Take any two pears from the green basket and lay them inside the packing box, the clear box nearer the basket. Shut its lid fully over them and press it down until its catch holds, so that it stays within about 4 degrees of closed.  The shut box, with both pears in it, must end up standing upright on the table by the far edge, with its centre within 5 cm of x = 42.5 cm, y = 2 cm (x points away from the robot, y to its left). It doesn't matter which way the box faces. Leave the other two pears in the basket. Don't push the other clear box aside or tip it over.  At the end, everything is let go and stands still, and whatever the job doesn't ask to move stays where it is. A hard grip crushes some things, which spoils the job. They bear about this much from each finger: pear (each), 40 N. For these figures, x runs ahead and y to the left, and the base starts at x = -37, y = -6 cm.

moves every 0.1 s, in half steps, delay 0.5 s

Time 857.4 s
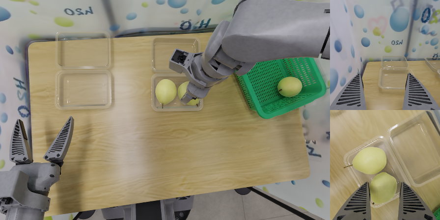C581 R537666287500600499545501589085e592535254 L433640260495539592600501505120e442583099 E500542

R500474498
R500446498
R505436514504496502495
R508442531508490507495
R519462551511480511489
R524476566515474515489
R524486566515474519489e567522456
R519486567513474519489e561526456
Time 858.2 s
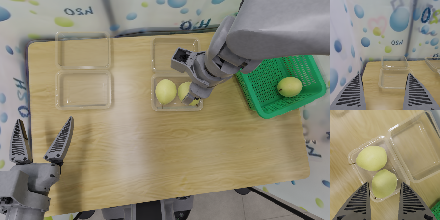C581 R538661286500600498545502589084e593532252 L433640260495539592600501505120e442583099 E500542

R522490566513474519489
R523492568515474519489
R521496568513476517489
R522502566511478515489
R514506537507488509489
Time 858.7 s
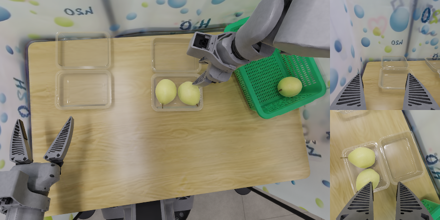C581 R544654300489599508525496597064e605532244 L433640260495539592600501505120e442583099 E500542

R512516527504494506489
R512520533504492504489
R514522533504494504489
R508516527504494504489e500530506
R505508516502496502489
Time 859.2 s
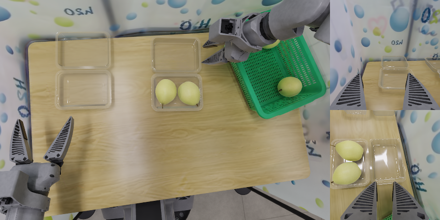C581 R550654315473595514505487599039e614539238 L433640260495539592600501505120e442583099 E500542

R505510512500498502489
R503508516502496502492
R503508516504496502494
R501506512502498502495
R501502514
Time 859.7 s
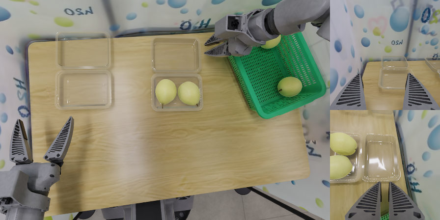C581 R552658321469594515500485599018e614544238 L433640260495539592600501505120e442583099 E500542

R501502514502498502500
R499504512
R499504512502496500500
R499500508
R498498506
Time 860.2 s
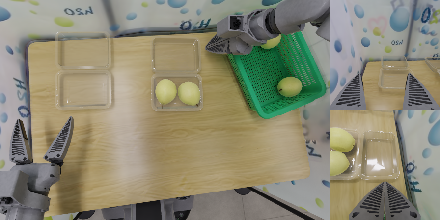C581 R554661324468593515499484599000e614547239 L433640260495539592600501505120e442583099 E500542

R498496506
R498496506
R496496506
R496496504
R498498504
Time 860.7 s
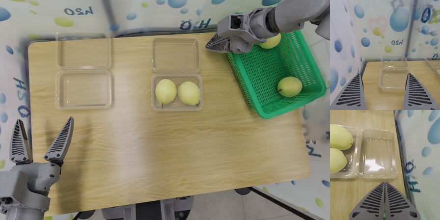C581 R554662325467593514497484599000e613548240 L433640260495539592600501505120e442583099 E500542

R500498502
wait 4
R498524502
R494550504
R490558501
R484552499
R478530501500500506500
R476510500499498510500
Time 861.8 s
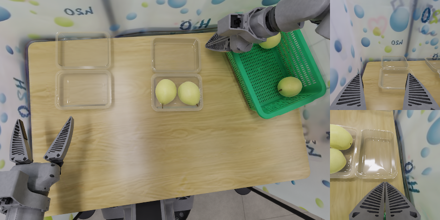C581 R554663326467593515496483598000e612549240 L433640260495539592600501505120e442583099 E500542

R484488501499498520500
R490474499498496532500
R496460494498496536500e522548473
R497452488495496538500
R502450472488500523500
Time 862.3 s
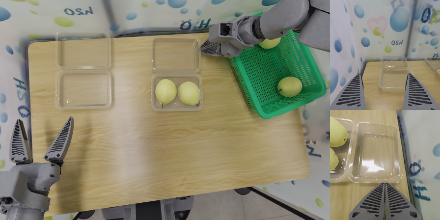C581 R551672326465592515496483598000e611554242 L433640260495539592600501505120e442583099 E500542

R504446464485500509500
R497434456486502503500
R498438446486502501500
R498452436488502497500
R500464436492502493500e531482454
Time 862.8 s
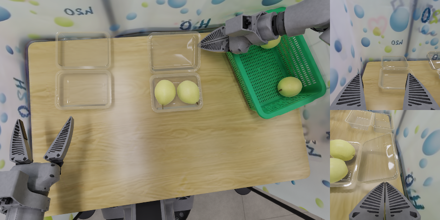C581 R547661325441580510496484599000e614561238 L433640260495539592600501505120e442583099 E500542

R501476454494502494500e523492463
R499488452496502494500
R500500436497502492500
R502502448496502496500
R501510454498502496500
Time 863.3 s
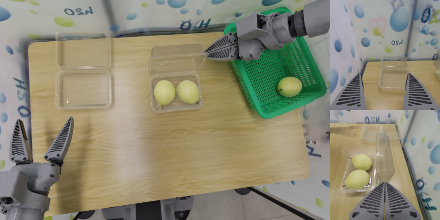C581 R547649310440580501496496600000e620555231 L433640260495539592600501505120e442583099 E500542

R504528444499502492500
R501522456500502494500
R504518466500504494500
R509522462501508492500
R513478485499518492500
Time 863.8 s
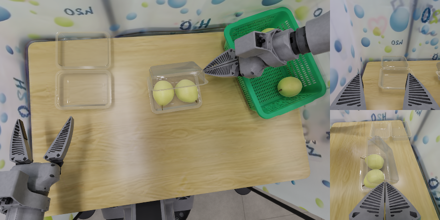C581 R547648296445584498496500600000e625555221 L433640260495539592600501506120e442583099 E500542

R513430513498528494500e506488476
R484416527500534494500e500466504
R454420533503538492500
R441458518501530492500
R440496502499522492500
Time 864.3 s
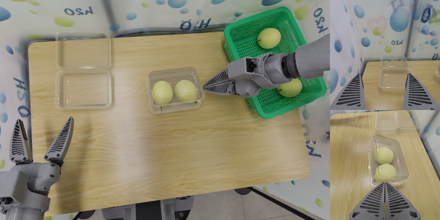C581 R548653286451587500500500600000e627557213 L433640260495539592600501506120e442583099 E500542

R434514494497520492500
R458516491494512494500
R471536480494510494500
R465550480498516494500
R468548472496512496500
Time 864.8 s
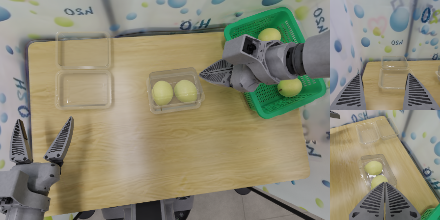C581 R539637291457589513528499596000e626549217 L433640260495539592600501505120e442583099 E500542

R480544467496506498500
R490542469
R494540468
R499526478
R501522482
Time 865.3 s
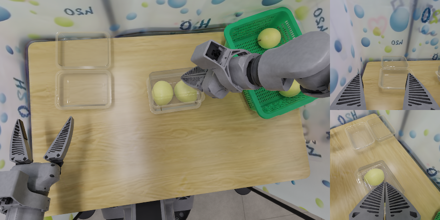C581 R527643290463591518542499591000e621544227 L433640260495539592600501506120e442583099 E500542

R503522484
R503522482
R503518486
R503514490
R503514492
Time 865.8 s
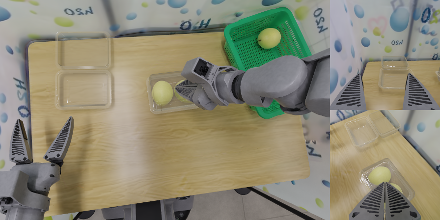C581 R525650284463591518543500590000e621546228 L433640260495539592600501506120e442583099 E500542

R503516492
R503516490
R503516490
R503514492
R502510494
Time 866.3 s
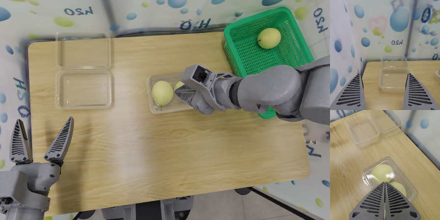C581 R525654282463591518543500590000e621548228 L433640260495539592600501506120e442583099 E500542

R502506496
R502506496
R502506496
R502506496
R504506496
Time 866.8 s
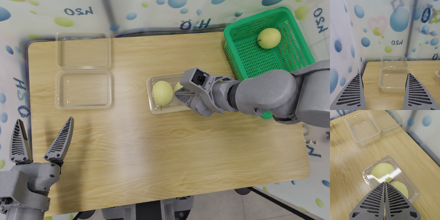C581 R525656281463591518543500590000e622549227 L433640260495539592600501506120e442583099 E500542

R504506496
R502506496
R502506496
R504506496
R504506496
R502506496
R502506496
R511494493496510498540
R519484489492518495540
R547486485489524491540
R563490482489528491540
R572498479487530489540
R568502475487530491540
R547526485490524493540
R526550494492520493530
R510538497494512498514
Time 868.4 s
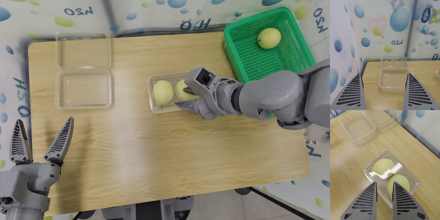C581 R530654278469594517555504583052e622548226 L433640260495539592600501506120e442583099 E500542

R502536494496504500500
R498540496496502500500
R498542496
R500536496498502498500
R500530494
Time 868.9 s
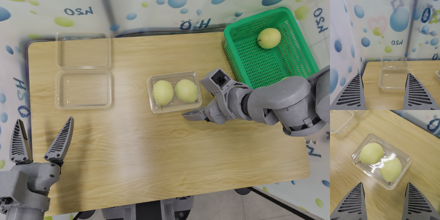C581 R542659274478597514572506569117e624550223 L433640260495539592600501506120e442583099 E500542

R502524496
R504520498
R504518496
R502516496
R502514496
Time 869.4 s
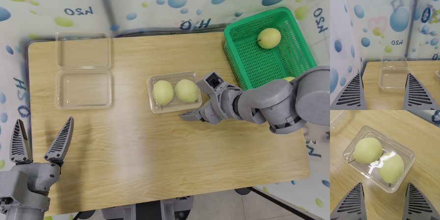C581 R541667274479597513573507568118e623551226 L433640260495539592600501506120e442583099 E500542

R502514496
R502514496e495494508
R500510496e496492506
R500500506
R500498504
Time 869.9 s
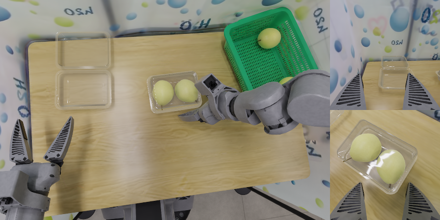C581 R542671274479597514573506568118e622552227 L433640260495539592600501506120e442583099 E500542

hold
hold
R487498509
R473498516
R467500518
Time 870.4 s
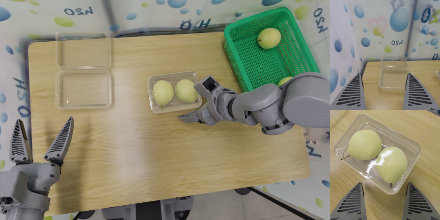C581 R542674273479597513573507568118e621552228 L433640260495539592600501506120e442583099 E500542

R469502514
R467500514
R465500516
R469502520500498502500
R472502524e478508525
R478502531
R484506531
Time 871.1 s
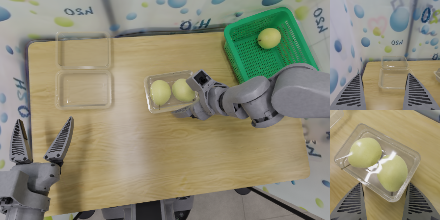C581 R535673278479597513574507567119e617550235 L433640260495539592600501505120e442583099 E500542

R481504545
R476502557
R476504561
R476504559
R474504558e456520533
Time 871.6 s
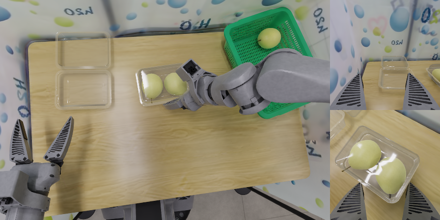C581 R528672285478597514573507568119e611550242 L433640260495539592600501505120e442583099 E500542

R476504553e458524529
R490510529
R490508523
R488504527
R488502527
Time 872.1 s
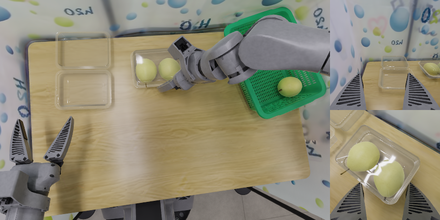C581 R521671303478596514573507568119e601550251 L433640260495539592600501505120e442583099 E500542

R491502521
R495502512
R495502510
R495502510
R495502510
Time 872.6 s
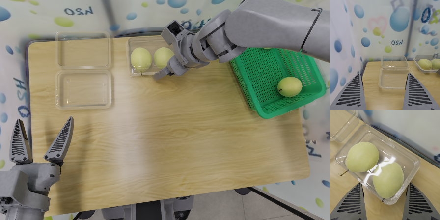C581 R519673310478597513573507568119e594553255 L433640260495539592600501505120e442583099 E500542

R495502508
R495502508
R495502508
R495502508
R498502504
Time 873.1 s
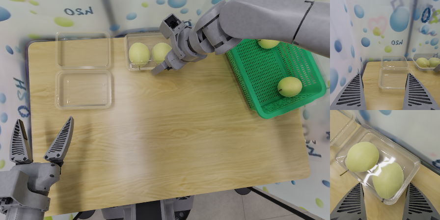C581 R517673314478597513573507568119e591553257 L433640260495539592600501505120e442583099 E500542

hold
hold
hold
R511492487
R524482476
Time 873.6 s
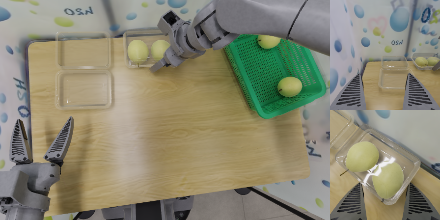C581 R516673317478597513573507568119e589554258 L433640260495539592600501505120e442583099 E500542

R530460476
R532446478
R534430476
R538420471
R544424465
R551436459e555484456
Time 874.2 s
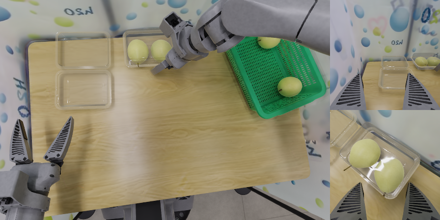C581 R518670313478597513573508568119e592552256 L433640260495539592600501505120e442583099 E500542

R544454465e547498461
R532466470
R517482483
R504492494
hold
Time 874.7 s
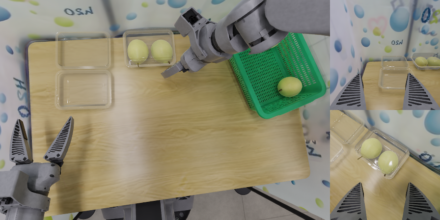C581 R528652305478597513572507569119e603543248 L433640260495539592600501505120e442583099 E500542

hold
hold
hold
hold
hold
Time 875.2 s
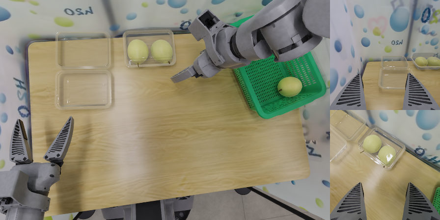C581 R532648301478597513573507568119e609543243 L433640260495539592600501505120e442583099 E500542

hold
hold
hold
hold
hold
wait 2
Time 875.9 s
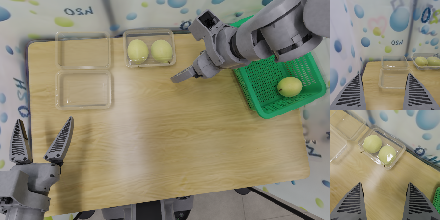C581 R532648301478597513573507568119e609543243 L433640260495539592600501505120e442583099 E500542

hold
hold
hold
hold
hold
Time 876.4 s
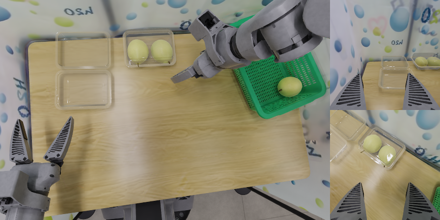C581 R532648301478597513573507568119e609543243 L433640260495539592600501505120e442583099 E500542

hold
hold
hold
hold
hold
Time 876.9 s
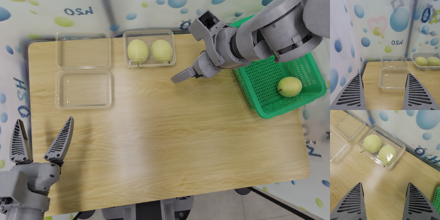C581 R532648301478597513573507568119e609543243 L433640260495539592600501505120e442583099 E500542

done
